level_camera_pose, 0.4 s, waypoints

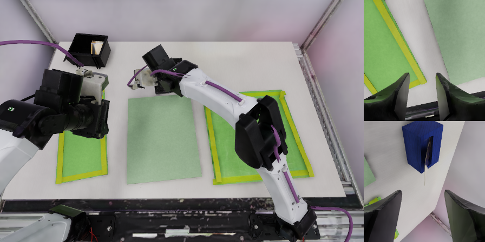R -9 599 499, -6 71 70, -10 -70 71, 61. L -232 539 253, 12 86 50, 97 0 -24, 35. Camera 709, 1 89 45, 100 -1 0
R498650375494571570490430571061 L442635313512586550597500476035

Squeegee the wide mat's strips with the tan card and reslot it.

R497657384493570571491429570061 L442635313512586550597500476036
